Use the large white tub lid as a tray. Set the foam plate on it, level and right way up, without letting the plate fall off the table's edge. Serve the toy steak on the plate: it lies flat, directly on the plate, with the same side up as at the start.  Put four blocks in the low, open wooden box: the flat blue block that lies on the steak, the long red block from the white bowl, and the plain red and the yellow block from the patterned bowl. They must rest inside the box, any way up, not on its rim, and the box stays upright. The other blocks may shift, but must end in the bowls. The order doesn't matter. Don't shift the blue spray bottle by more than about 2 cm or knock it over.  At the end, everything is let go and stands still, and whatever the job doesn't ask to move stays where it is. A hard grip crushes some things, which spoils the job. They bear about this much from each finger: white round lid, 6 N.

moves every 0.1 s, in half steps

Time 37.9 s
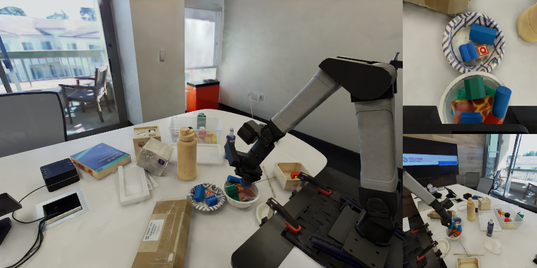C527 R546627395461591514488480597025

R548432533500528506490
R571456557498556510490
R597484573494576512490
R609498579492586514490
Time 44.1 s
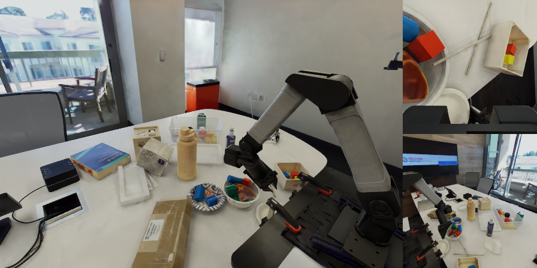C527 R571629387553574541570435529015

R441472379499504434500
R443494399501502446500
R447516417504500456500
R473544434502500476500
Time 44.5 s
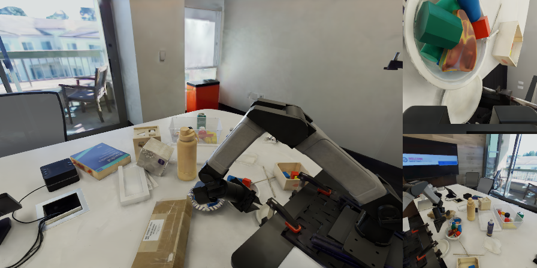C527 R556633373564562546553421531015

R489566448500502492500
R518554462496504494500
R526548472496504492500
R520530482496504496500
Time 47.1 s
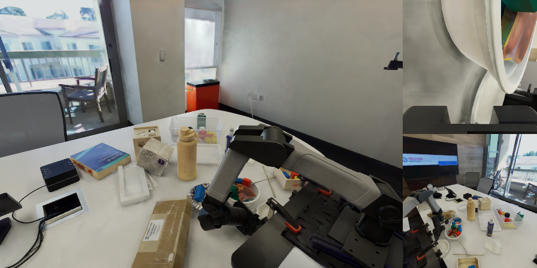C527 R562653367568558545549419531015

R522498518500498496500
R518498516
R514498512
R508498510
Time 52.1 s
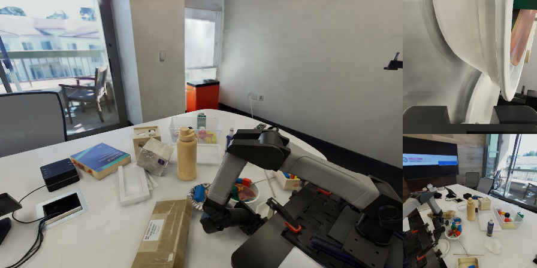C527 R564653369571552548543415530015

R498498504
R498498502
R498498502
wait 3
R498500502500500500491
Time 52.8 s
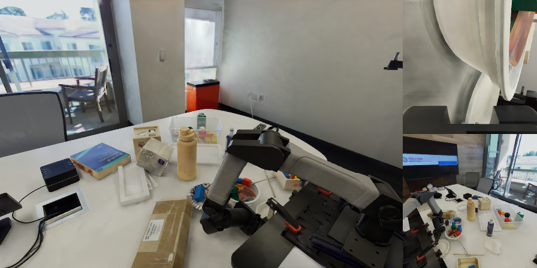C527 R564653369570552548543415530011

R496502500500500502491
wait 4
R486492504500500506500
R474482508502500510500
R470470504500514514500
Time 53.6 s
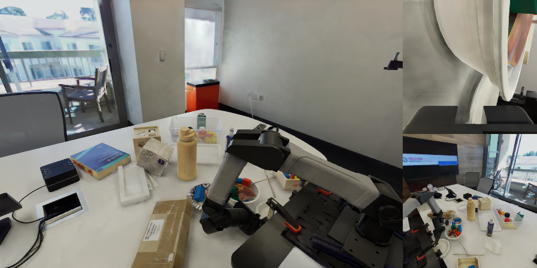C527 R564652369570552549543415530003

R466458502498526516500
R466446498494538526500
R474438496492544532500
R488432496492548540500
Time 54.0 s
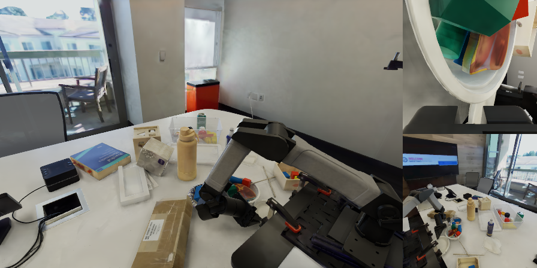C527 R560647370570560538556420523003

R498434496490548546500
R498442500495542552500
R486452510499538560500
R474456518505526550500
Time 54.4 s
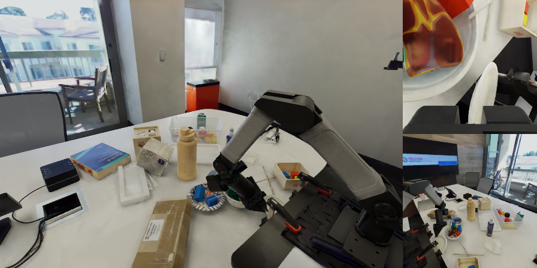C527 R563637370564573524572432513003

R468454526508516540500
R466452528510502520500
R474446522510494504500
R472442522510488488500
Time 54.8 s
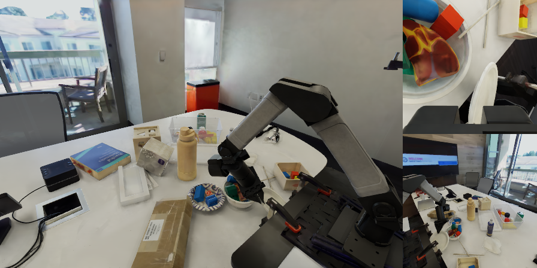C527 R558630375555579525581442506003

R468438528512482480500
R462436532514476474500
R472442530514476466500
R462448544516466464500
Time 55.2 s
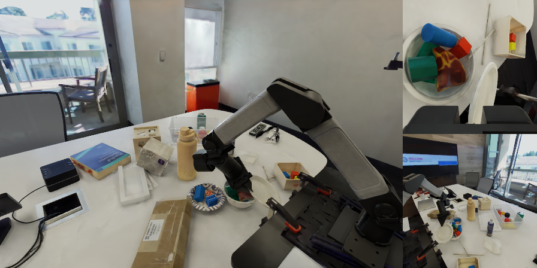C527 R548622381557572539576435510003

R447450563518456468500
R441454587522432476500
R441456601522410482500
R457448616524398480500
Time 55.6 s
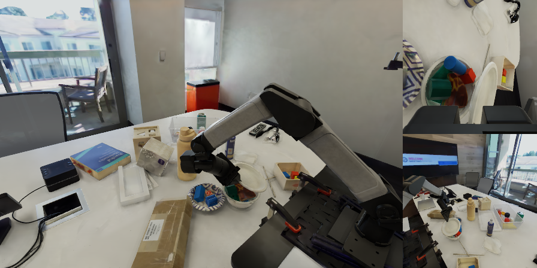C527 R540619389550563559564427523003

R451430633526396484500
R436410645532394490500
R424402649536392494500
R434410647536388488500
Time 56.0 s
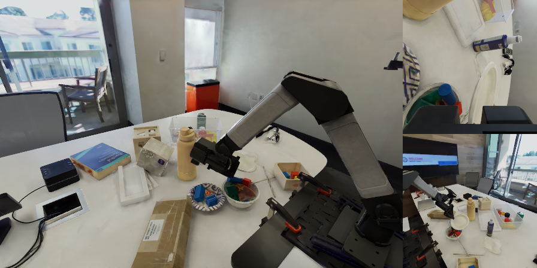C527 R537614405518555582537419546003

R442416643538382482500
R441434637532374476500
R435446633530368476500
R426458643528368478500
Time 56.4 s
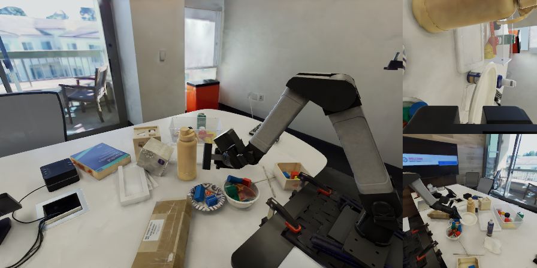C527 R537614419489553584506416553003

R418468645526372480500
R423492639524392486500
R437524625516410486500
R453546605510444490500
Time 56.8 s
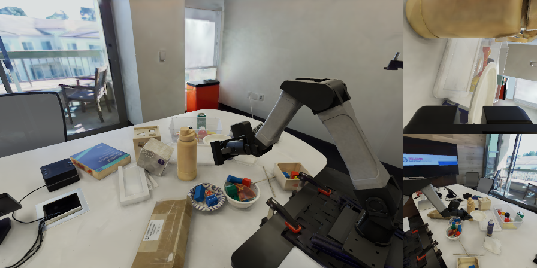C527 R533616446453549574475413542003

R467556594504474496500
R469566580502488498500
R469576572498492498500
R477588566496494496500
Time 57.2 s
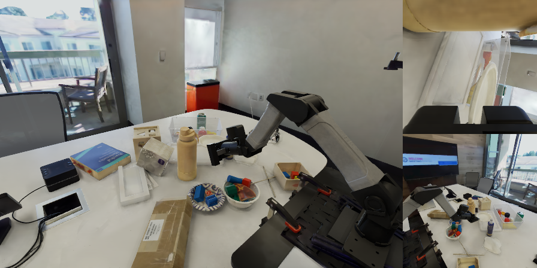C527 R527624459449547572473412538003

R483594566494496496500
R497586552492498494500
R504574538488498492500
R506560520486496490500
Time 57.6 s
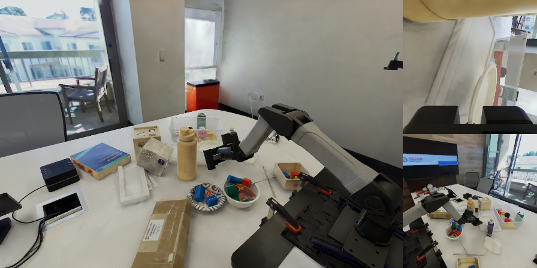C527 R525639469450550571471413541003

R502548514486496490500
R502546510486496488500
R504550508484496488500
R504548510486496490500
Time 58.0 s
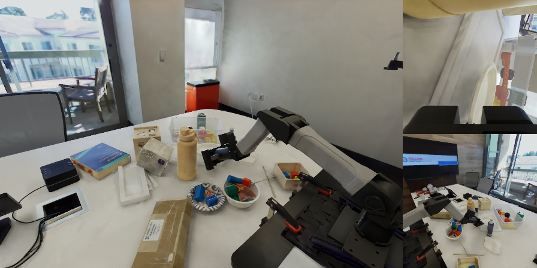C527 R523643471452554569468416544003

R504542512490496492500
R506532508492496494500
R510524504494498496500
R510516502494498496500
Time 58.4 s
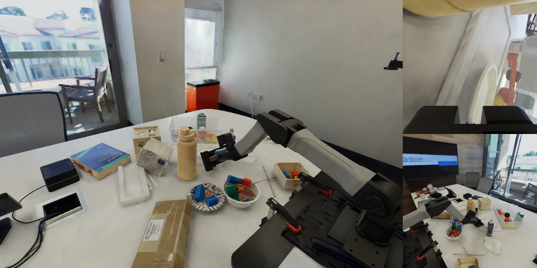C527 R523646472453557567467418546003

R508512502
R508512504
R510512504
R508512502
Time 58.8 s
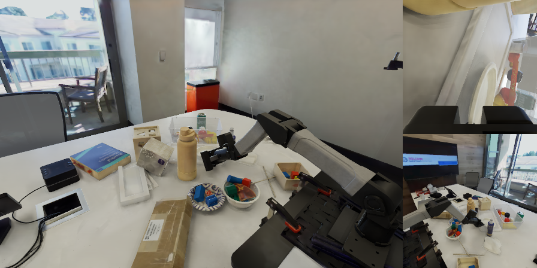C527 R523646473453558567466418547003

R508510500
R502506498
hold
hold
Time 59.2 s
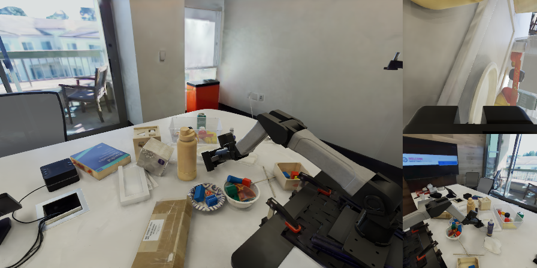C527 R524647473453558566466419547003

R498502498
hold
hold
hold
hold
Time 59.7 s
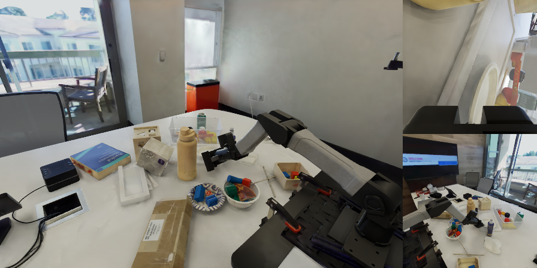C527 R524647473453558566465419547003

R498502498500498500518
R500502498500498500518
R500500500502500500511
hold
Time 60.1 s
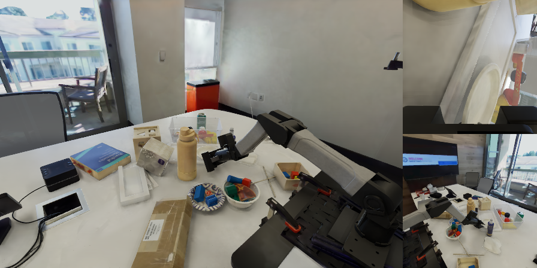C527 R524648472453559565465419547022

R500496502
R502496502
R502496502
R494456516508500506500
R484418528516500510500
R490412514516500510500
R500404502516500510500
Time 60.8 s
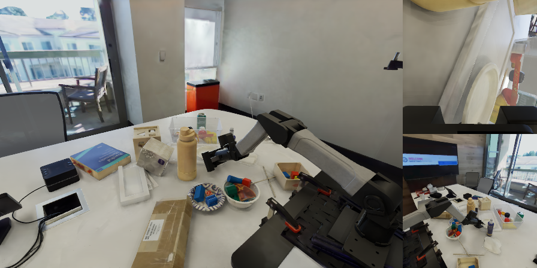C527 R524647472452558566465419547022

R510404490514500510500
R512402488512500510500
R514378484512500508500
R520360478510500508500
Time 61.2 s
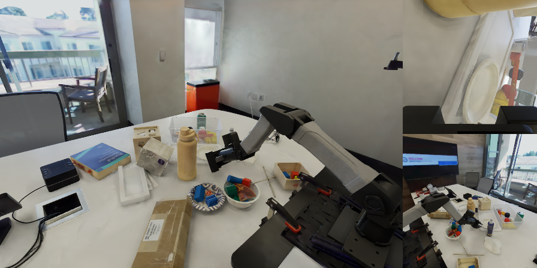C527 R529642465453560565464420548022

R526338470510500506500
R530326464510500508500
R540330454508504508500
R551348441504506508500
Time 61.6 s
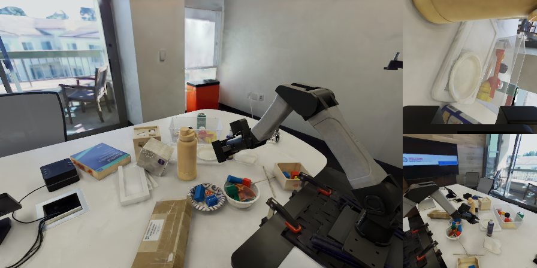C527 R534624458452559565465419547022

R555382423494518518538
R557410407482530526538
R547446399470546542526
R539468398463560554500
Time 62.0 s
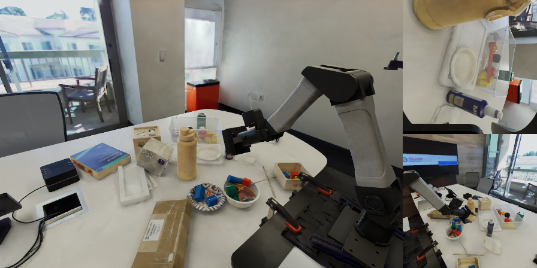C527 R543609443454558567481420557061

R521482392461564558500
R517490390461564560500
R517492394463564560500
R519494400465566562500
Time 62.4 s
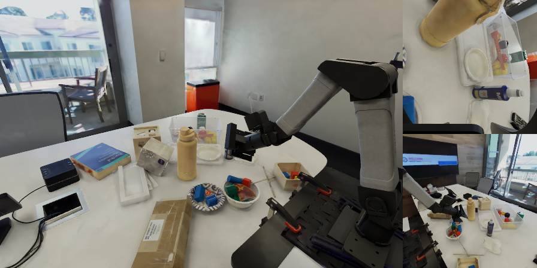C527 R545610426458560568518432571060

R519498402465568562500
R517500402465568564500
R513500406467568564500
R511500410469568566500
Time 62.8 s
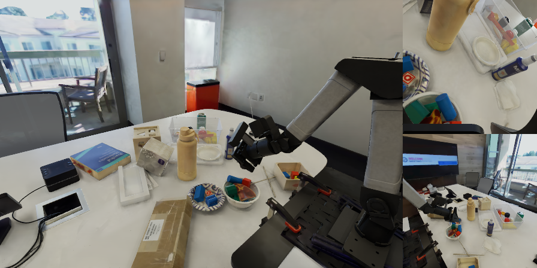C527 R548613409462563568554455571060

R505504410471566568500
R501510406471564570500
R491514428477554564514
R483514452485546560514
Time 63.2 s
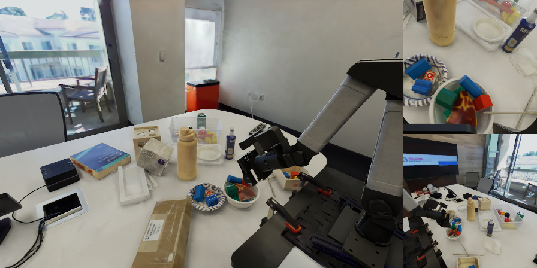C527 R550619394465565567579483559071

R478524488496528542508
R478544508504512524500
R492560512502506506500
R502558510498506500500
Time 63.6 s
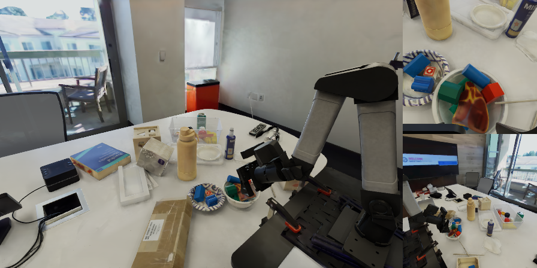C527 R551631391466567566584489554075

R496522514502504504500
R486494520506504508500
R480476524508504512500
R480474522508504512500
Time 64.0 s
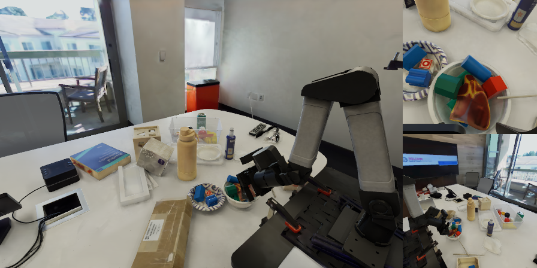C527 R551635391467568565584489554075

R486478518506504510500
R488480516506504508500
R490482514504504508500
R490484510504502506500
